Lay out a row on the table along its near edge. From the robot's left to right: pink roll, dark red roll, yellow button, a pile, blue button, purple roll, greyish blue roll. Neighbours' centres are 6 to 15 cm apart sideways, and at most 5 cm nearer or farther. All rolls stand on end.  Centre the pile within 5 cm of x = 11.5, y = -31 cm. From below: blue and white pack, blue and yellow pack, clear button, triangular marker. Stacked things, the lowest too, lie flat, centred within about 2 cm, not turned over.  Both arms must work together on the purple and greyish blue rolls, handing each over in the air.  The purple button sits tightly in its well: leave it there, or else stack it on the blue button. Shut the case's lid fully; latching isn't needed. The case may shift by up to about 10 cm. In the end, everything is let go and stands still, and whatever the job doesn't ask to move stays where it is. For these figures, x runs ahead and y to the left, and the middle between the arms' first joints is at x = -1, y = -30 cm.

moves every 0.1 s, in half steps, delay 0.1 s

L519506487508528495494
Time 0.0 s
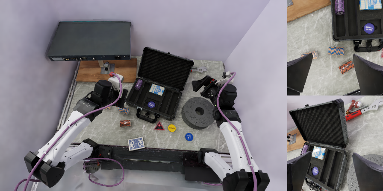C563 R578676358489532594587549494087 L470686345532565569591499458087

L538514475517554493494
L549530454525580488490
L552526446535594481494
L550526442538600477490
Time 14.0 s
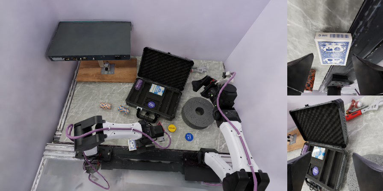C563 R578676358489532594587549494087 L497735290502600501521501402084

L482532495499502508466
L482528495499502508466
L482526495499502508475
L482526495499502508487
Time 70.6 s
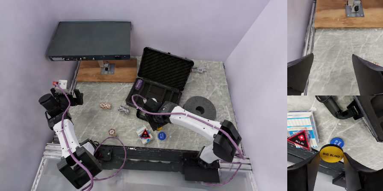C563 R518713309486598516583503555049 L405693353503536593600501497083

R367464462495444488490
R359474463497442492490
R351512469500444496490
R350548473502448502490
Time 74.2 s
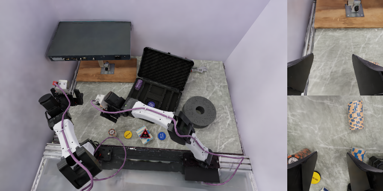C563 R452719333432572515525503597061 L405693353503536593600501497083

R405512599516474555500
R439526573511484537500
R461502539508490525500
R468474525510494521500
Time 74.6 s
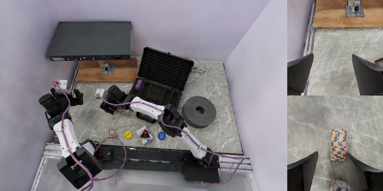C563 R444730345422561511518505598059 L405693353503536593600501497083

R471458514509494519500
R473452516509496517500
R477456514507496515500
R479460514507496514500
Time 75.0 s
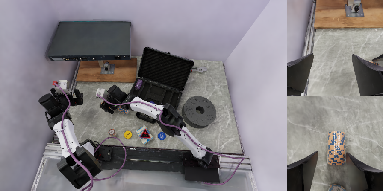C563 R443729346419558511516504599059 L405693353503536593600501497083

R481464513507496514500
R486474507505498510500
R494490502
hold
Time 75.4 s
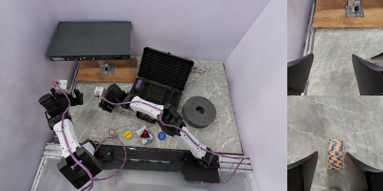C563 R440725347416554511514502599059 L405693353503536593600501497083

hold
hold
R504502500
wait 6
R501516508500502500500
R499528516502504502500
R499544518
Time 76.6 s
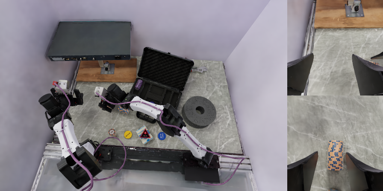C563 R440725347416553511514502599059 L405693353503536593600501497083

R499560518
R505580512498504496500
R510590505495504492500
R514582501493504490500
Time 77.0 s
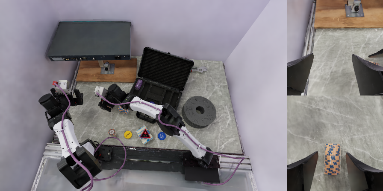C563 R439729348415551512515501599059 L405693353503536593600501497083

R514568501495502492500
R510548503498502494466
R508540503498502496466
R508538503498504496475
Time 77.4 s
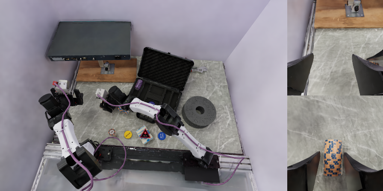C563 R439732348415552512515502599039 L405693353503536593600501497083

R508540503498502494486
R508540503498502494486
R510540501498502494486
R500496506500502502490
R493456509505500508490
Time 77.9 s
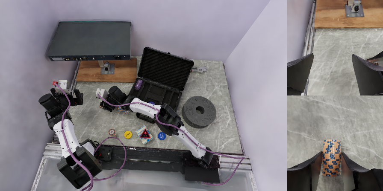C563 R439732349415551512515501599039 L405693353503536593600501497083

R489418511505500510490
R485384513509500513490
R485384513509500513490
R485386513509500515490
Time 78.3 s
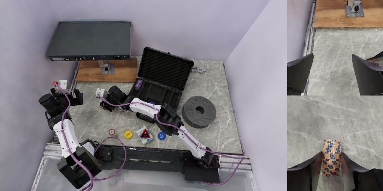C563 R439732348416553511515502599039 L405693353503536593600501497083

R481388513511500517490
R481388513511500519490
R481388513511500519490
R481388513511500517490
R481390513511500517490
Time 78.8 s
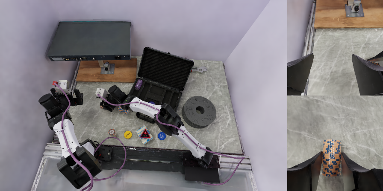C563 R440732348416554511515502599039 L405693353503536593600501497083

R481394513511500519490
R485410511511500517490
R488442507507500512490
R492480503504500506490
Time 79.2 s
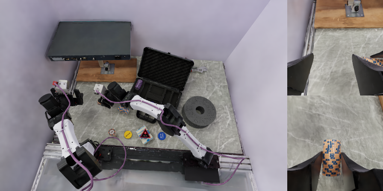C563 R437716350412546514515498599039 L405693353503536593600501497083

R496514500
R502534496
R502534496
R502534496
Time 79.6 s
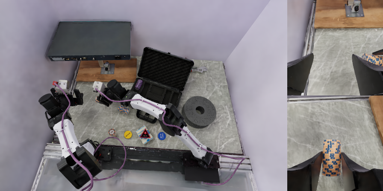C563 R436714351411544515515497599039 L405693353503536593600501497083

R502534496
R502534496
R504534496496500494490
R504534496496500494490
R502532496496500494490
R502528496
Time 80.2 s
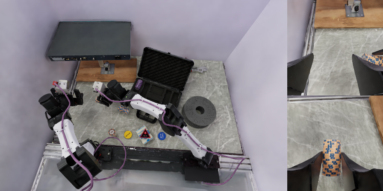C563 R437715351412544515515497599039 L405693353503536593600501497083

R502520496
R502506498
R502496500
R500492500
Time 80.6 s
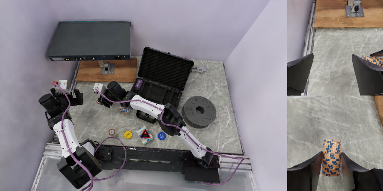C563 R437719351412546514515499599039 L405693353503536593600501497083

R500494500
R500492500
R500494500
R500494500
R500494500
R500494500
R500492500
R498492500
R498490502
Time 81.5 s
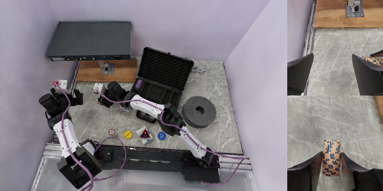C563 R437719350413547514515499599039 L405693353503536593600501497083

R498490502
R498490502
R498490502
R510458493505496514490 L536518475480496479500
R519428483508494523490 L570536450461492459500
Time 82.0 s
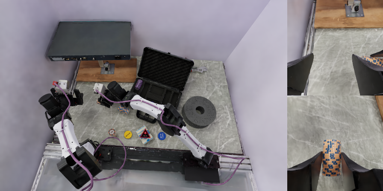C563 R437719350413547514515499599039 L406693353503537593600500497083

R551408462510490531490 L613530433447494442495
R572378450511486541490 L639510425443496436495
R594360443516484549490 L649494424443502434494
R606360440516484555490 L651490422443504432500
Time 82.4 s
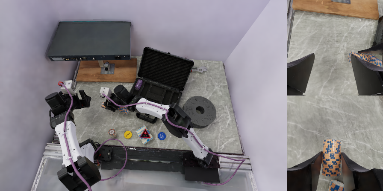C563 R450716342410542510512502599039 L424694345516553583597475497078

R619382431516482555490 L651492424443508432495
R626412420512482551490 L653488426445512432500
R632436414510480547490 L655482432451518432495
R636450409507480544490 L658472438457520431500
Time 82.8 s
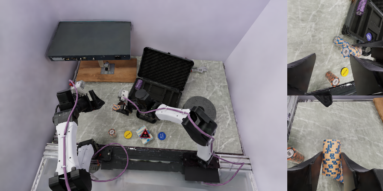C563 R471706331403524507508501600039 L446694336541563566585447498073

R632456414507482542490 L660468442460526429495
R626458420507484538490 L662466445464528428500
R603472436506488530490 L655476450469530436495
R588490449504492520490 L647488453473528442500
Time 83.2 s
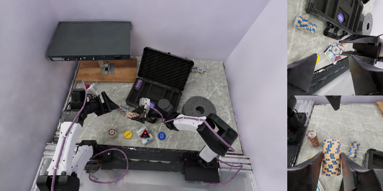C563 R491703320401510503503503600039 L470691328568557546565424498068

R554496466503494512490 L617506459479524461500
R530500476501496508490 L591524463484520475500
R513498483502496506490 L555516482491510487500
R509500487 L528510496495502492500
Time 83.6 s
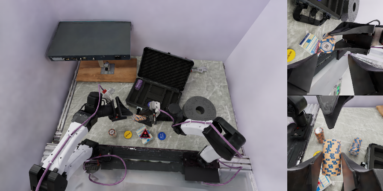C563 R497702318400505502502502600039 L487695319581550529553415498066

R511506487 L511500507
R511510487 L505500508
R509510489 L502504504
R506504496 L500506502
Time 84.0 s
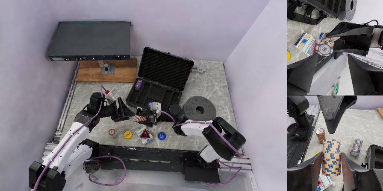C563 R497703316400504500501502600039 L488694320582548531551414499066

L500508500
L500506500
hold
hold
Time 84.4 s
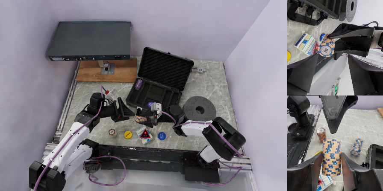C563 R498702316400503501501502600039 L487694321582549531551414499066

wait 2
L508506505504498500500
L519512511506494498500
L531524508506494498500
L538528505504496498500
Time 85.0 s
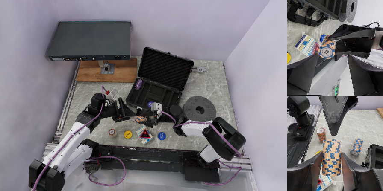C563 R498702316400503501501502600039 L490697320581548532551414499066

L534522503502496498500
L530516504502498498500
L520508504
L516504503502498498500
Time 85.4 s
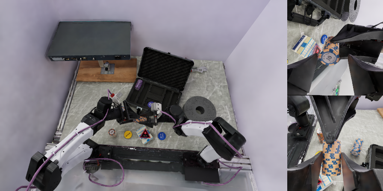C563 R498702316400503501501502600039 L494701319582549531552414499066

L510502503
L506502502500500500500
L502502502500500500460
L500500500500500500460
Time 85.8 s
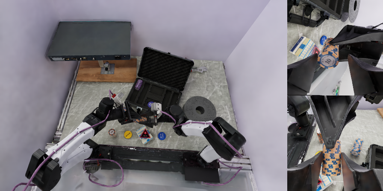C563 R498702316400503501501502600039 L495703319581549531552415500047

L500498500502500500470
R498504498 L504490500502502498486
R498504498 L504490500502502498485
R498504498 L504490500502502498485
R500504500498500498523 L506484500504502496490
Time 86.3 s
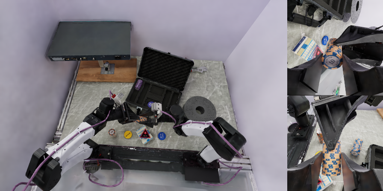C563 R498702316400503501501501600039 L495703320581550531553415500040

R502504500498500498523 L508478501505504492490
R502504500498500498521 L512466503509504487490
R502508498 L515456507513506485490
R525510492496496496500 L514458503511508485490
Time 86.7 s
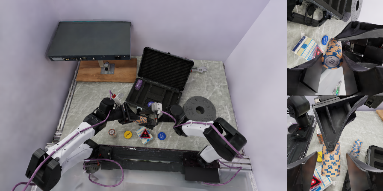C563 R498701316400503501501501600061 L495703319581550531552415500040

R551510484496492496500 L514460497511510485490
R573508490496496496500 L491468487506512496490
R582508496496500496500 L466478479502514506490
R556514496496500496500 L429484467500512526490
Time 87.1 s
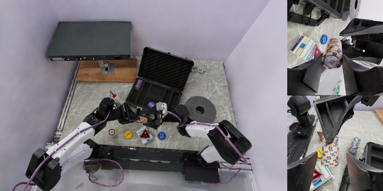C563 R507699317400501502502500600061 L494703318581550529553415499040

R529520490494496494500 L403484463501512540490
R509526487491494493500 L379480459504512558490
R505524488491494493500 L360486453503512572490
R503524490493496492500 L342496452502510584490
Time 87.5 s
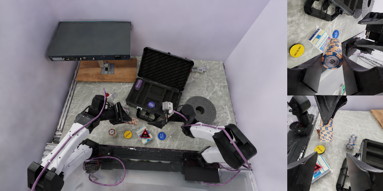C563 R510699317400501502502500600061 L479700317568566530570429497040

R503522492494496494500 L332502453501508592490
R502520494496498494500 L324504457501506596490
R502516496 L323504461503504598490
R502514496 L329518471505502594490
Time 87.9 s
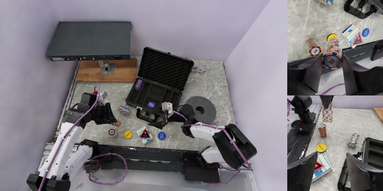C563 R510700316400503501501501600061 L456700314535587534593464496040

R502510498 L338530476509500590490
R502506500 L382560483507500564490
L423592484503498542490
L458604473492500523490
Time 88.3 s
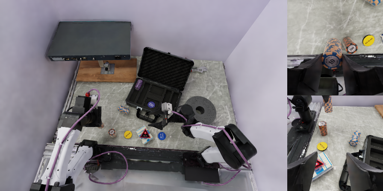C563 R510702316400504501501502600061 L439708311506593537600495496040

L476592472487500513490
L485550487494500506490
L488522499
L488502505504500506490
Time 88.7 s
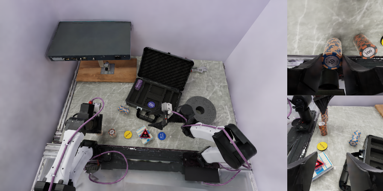C563 R510702316400504501501502600061 L437720307503595531600498496040

L490498505502500506490
L490500499
L490500497
L490500495
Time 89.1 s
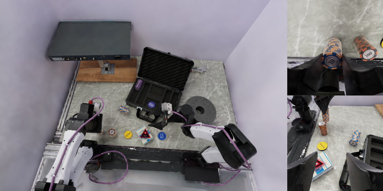C563 R510702316400504501501502600061 L437720308503594533600499496040

L492500495
L494500494
L496500494
L498500494
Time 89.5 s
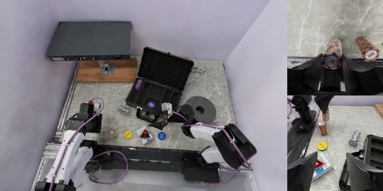C563 R510702316400504501501502600061 L436720308501594533600500496040

L500500496
L500500496
hold
hold
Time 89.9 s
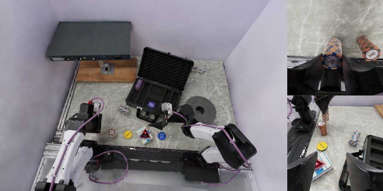C563 R510702316400504501501502600061 L436720308501595532600501496040

hold
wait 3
L502506504504500498490
L505516508506500498490
L505526508
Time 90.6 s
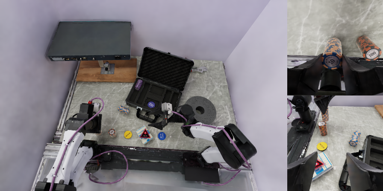C563 R510702316400504501501502600061 L436720308500595532600501496040

L504538506
L506536506
L507530508504500498490
L507522510
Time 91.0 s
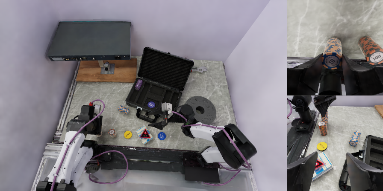C563 R510702316400504501501502600061 L436725306500595531600501496040

L505518510
L505516508
L504514506
L507510508
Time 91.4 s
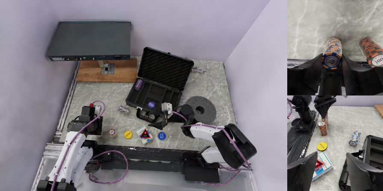C563 R510702316400504501501502600061 L436727306500595531600501496040

L507510508504500498490
L505508508502500498522
L504508506502500498522
L504506506502500498520
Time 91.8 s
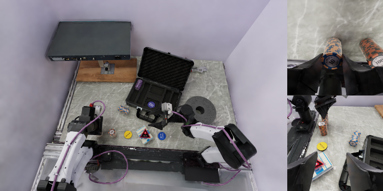C563 R510702316400504501501502600061 L436727307501595532600501496059

L506506504
L503486492496500500500
L502464478490500501500
L501438486494496500500
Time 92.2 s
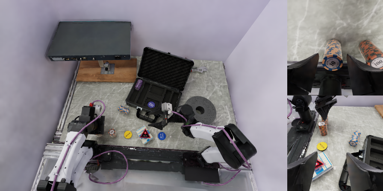C563 R510702316400504501501502600061 L436726307501595532600501496061

L500416498500494500500
L517418537514494499500
L533432566522496498500
L568448603530504498500
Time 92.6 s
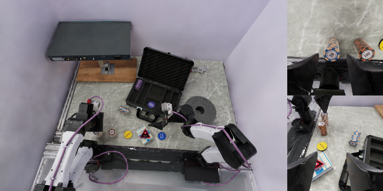C563 R510702316400504501501502600061 L438714311502592538600500495061

L591456637542508495500
L609458660550512494500
L615456672555512490500
L618450676559512487500
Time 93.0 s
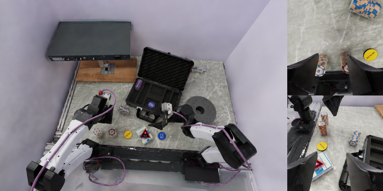C563 R510702316400504501501502600061 L453713328507587548599501483061

L620446677561514485500
L622444675561516485500
L624444675559516483500
L622446673559518483500
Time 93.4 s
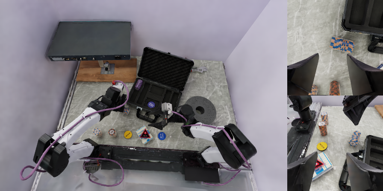C563 R510702316400504501501502600061 L470712349516576563597500475061

L621446669557518484500
L614454660553518484500
L610462650549518486500
L583484620535512489500
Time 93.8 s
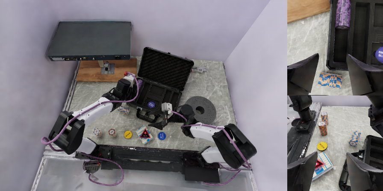C563 R510702316400504501501502600061 L485713370525563574595501468061

L561504592522508494500
L538496557514506495500
L527484538512504495500
L520470527512504493500
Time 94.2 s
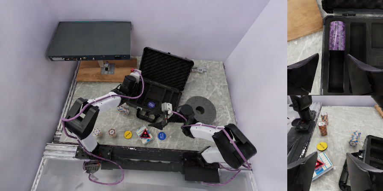C563 R510702316400504501501502600061 L490718379526560576594502466061

L518466523514504493500
L516468521512504495500
L515470519510504495500
L513474517508502497500
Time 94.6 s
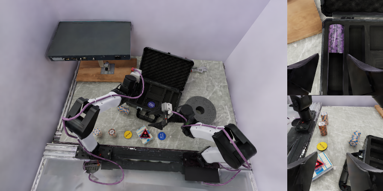C563 R510702316400504501501502600061 L492716380528557577594502465061

L509482511506502498500
L504494504
L500506498
L498508496
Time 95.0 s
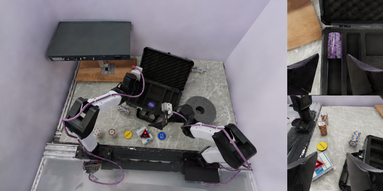C563 R510702316400504501501502600061 L493713382529554579593502464061

L498508496
L498508498
L498508496
L498508496
L498506496
L498506496
L498506496
L509518511500500500500
L520530525502502498500
L523540536
L523534544
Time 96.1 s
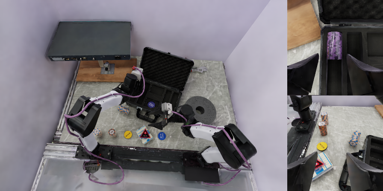C563 R510702316400504501501502600061 L494721383529557577593502463061

L521506543508502495500
L521490539510502495500
L510502521
L503510514502500500500
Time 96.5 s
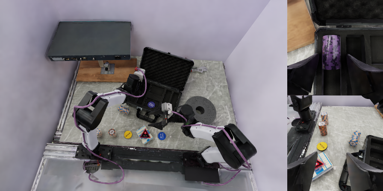C563 R510702316400504501501502600061 L497723387531555578593502462061

L501510508
L498510504
L496510502
L496510500
